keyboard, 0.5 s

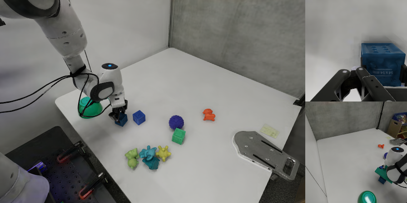R -183 688 596, 0 100 0, 46 0 89, 48. Camera 723, 0 68 73, 100 0 0

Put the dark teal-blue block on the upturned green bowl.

> a15 r46 w7 q2 x41
